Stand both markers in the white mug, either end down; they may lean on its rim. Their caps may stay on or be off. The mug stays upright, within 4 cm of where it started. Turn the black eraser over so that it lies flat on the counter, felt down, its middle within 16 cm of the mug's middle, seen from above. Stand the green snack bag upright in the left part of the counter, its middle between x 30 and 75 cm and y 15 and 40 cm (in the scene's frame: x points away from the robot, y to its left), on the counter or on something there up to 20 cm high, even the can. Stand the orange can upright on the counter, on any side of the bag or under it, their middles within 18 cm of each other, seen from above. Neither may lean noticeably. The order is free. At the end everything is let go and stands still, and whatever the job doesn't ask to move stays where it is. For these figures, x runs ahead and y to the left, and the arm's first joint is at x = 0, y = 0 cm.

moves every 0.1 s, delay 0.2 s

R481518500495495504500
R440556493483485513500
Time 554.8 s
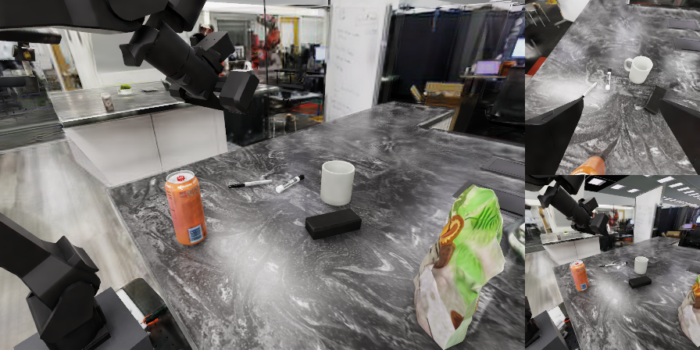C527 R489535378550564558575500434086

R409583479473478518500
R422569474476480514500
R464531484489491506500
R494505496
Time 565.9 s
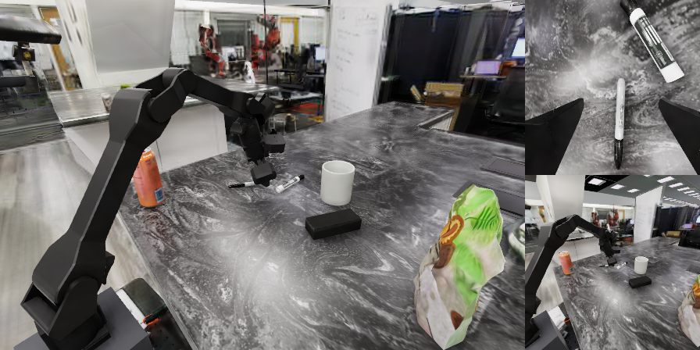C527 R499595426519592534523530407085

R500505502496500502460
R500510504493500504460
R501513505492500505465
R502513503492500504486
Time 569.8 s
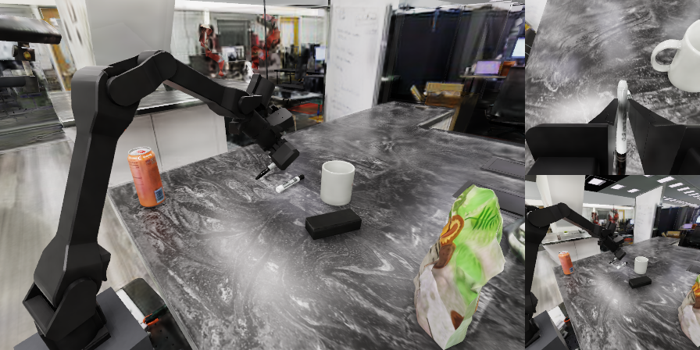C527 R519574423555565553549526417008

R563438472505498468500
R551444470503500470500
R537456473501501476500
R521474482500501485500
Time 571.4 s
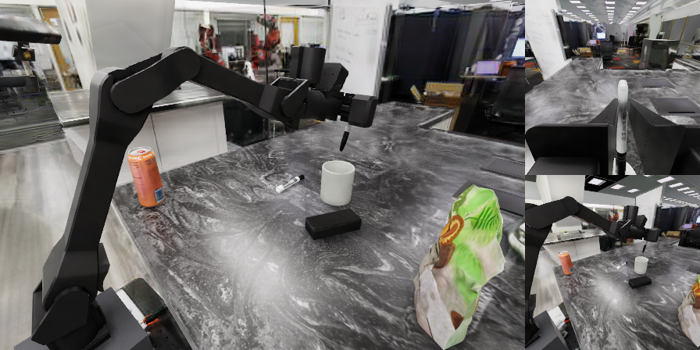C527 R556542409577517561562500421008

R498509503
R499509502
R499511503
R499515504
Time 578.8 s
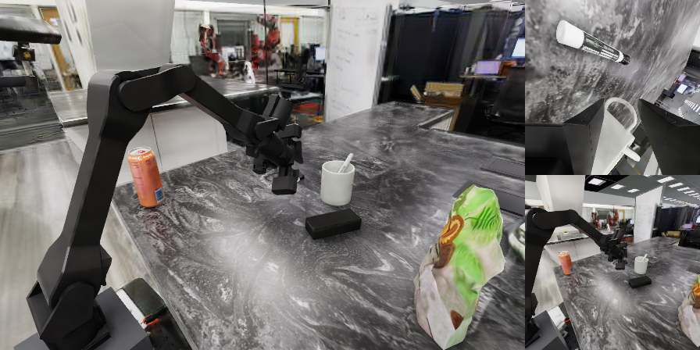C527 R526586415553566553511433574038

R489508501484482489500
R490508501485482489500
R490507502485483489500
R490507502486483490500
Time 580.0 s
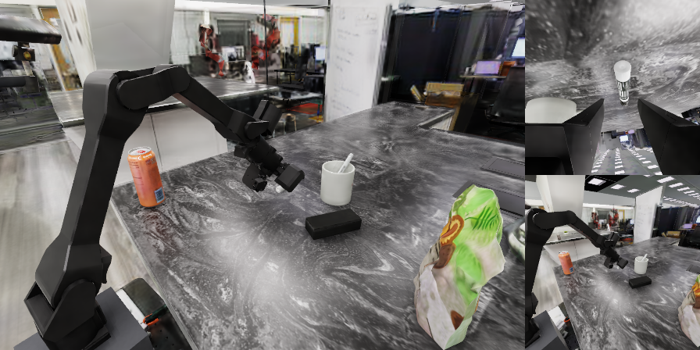C527 R515593417544576548437489577038

R497501501496494497500
R498501500497495498500
R499502500498497499500
hold
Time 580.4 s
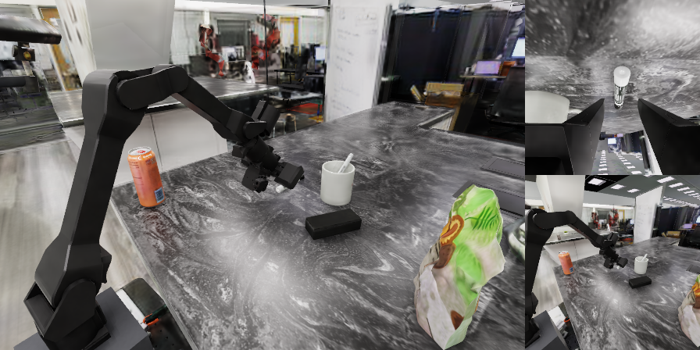C527 R513593417543577547430496571038

hold
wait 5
R497506499496500502500
R496512498493500504500
R497510498493500504500
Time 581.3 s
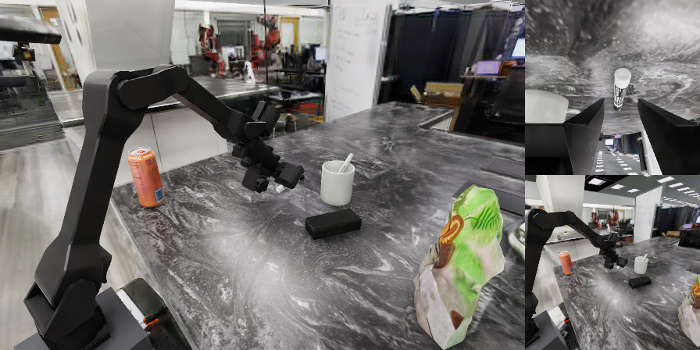C527 R513594417542578546429497571038

R499510500493500504500
R501512501492500505500
R501510501494500504500
R500507500497500502500
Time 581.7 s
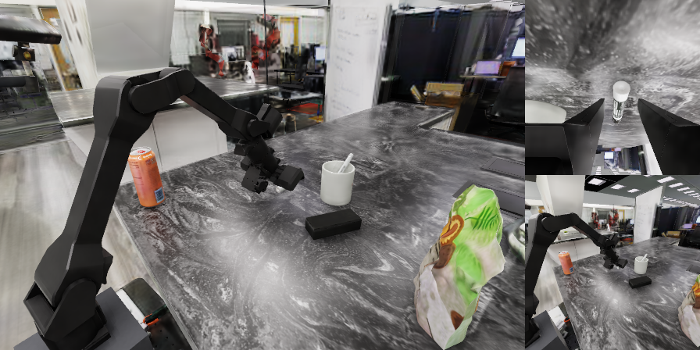C527 R512599417537585537429500571038

R501505501
R501503501500500500470
R501501501500500500470
R500499500500500500484
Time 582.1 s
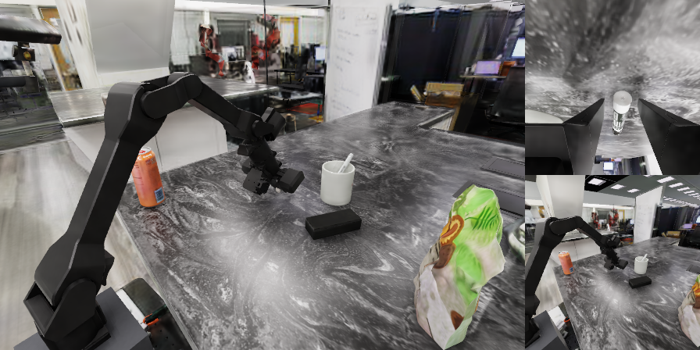C527 R512601417535587535429500570031

R500499500500500500495
R500500500500500500495
R500499500500500500495
R497494501
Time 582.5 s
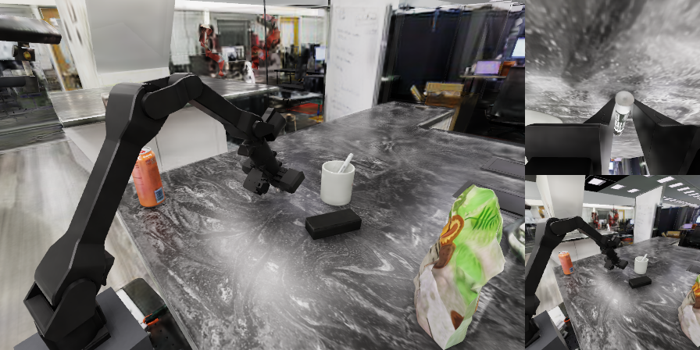C527 R512601417535587535429500570014

R494490501
R492487502
R493487502
R494489502
R495489501
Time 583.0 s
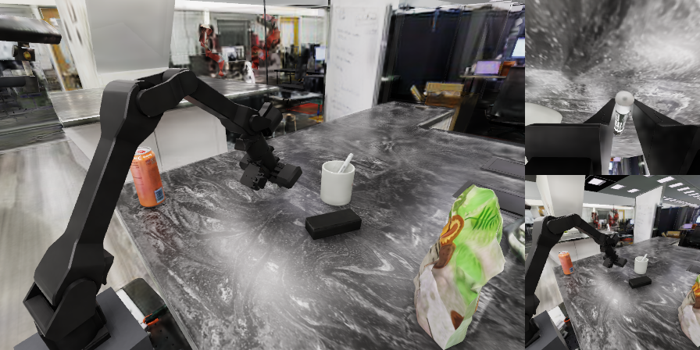C527 R510597418535587535429501570014

R494488501
R492486502
R492486502
R494489502
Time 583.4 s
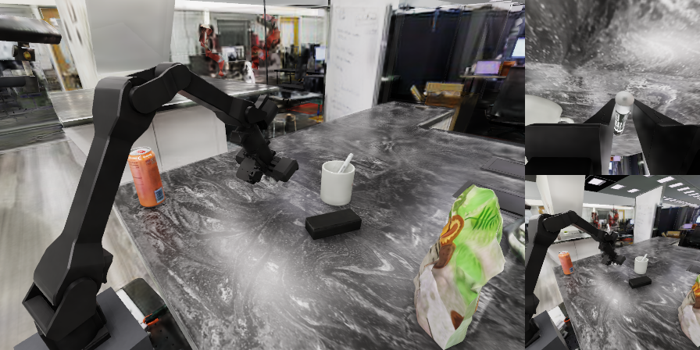C527 R508593418535587535429501570014

R495489501
R494488502
R493486502
R493486502
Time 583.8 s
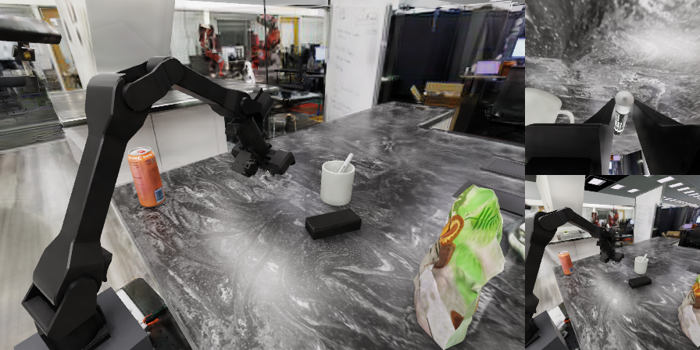C527 R505588419535587535429501570014

R494489501
R497494500
hold
hold
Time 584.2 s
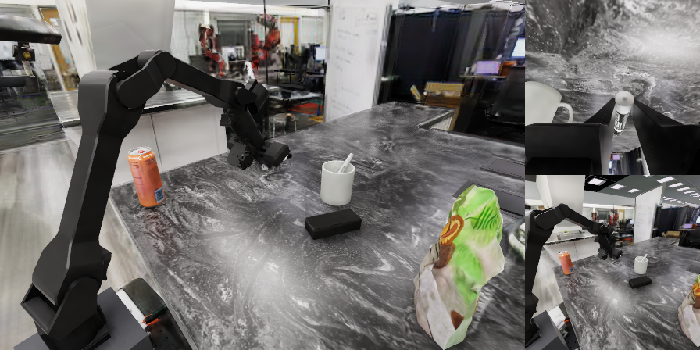C527 R503584420535587535428501570014

hold
R501500500
R501500501502502501490
R503498500503504501490
R504498500504506502490
R505496500505508503490
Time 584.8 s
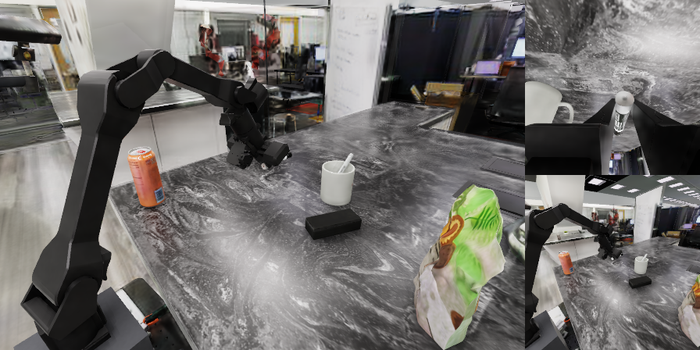C527 R503584420536586535431499572014

R506495500507510504490
R507494500508512504490
R509494499509514505490
R510493499510516506490
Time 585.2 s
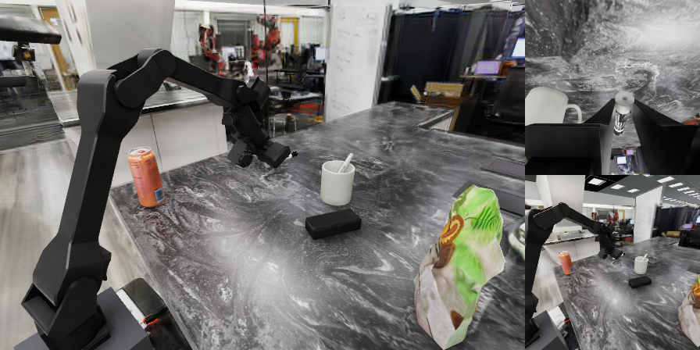C527 R506582419538585538442490581014

R511492499511517506490
R511491499512518506490
R512490499513518507490
R513490498514519508490
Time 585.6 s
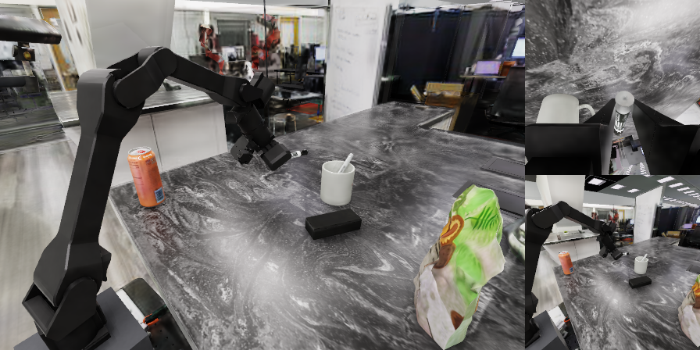C527 R510579419541582540463474590014

R514489498515520509490
R514488497516521509490
R514488497517521509490
R515488496517522510490
